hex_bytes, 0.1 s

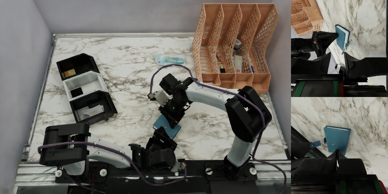R 114 918 370, -30 94 -14, 54 29 79, 3. L 60 880 312, 49 56 68, -33 83 -45, 49. Camera 955, 0 87 49, 100 0 0

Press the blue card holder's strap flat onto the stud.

800800800800800800F6F8027DB83B8008008006F7
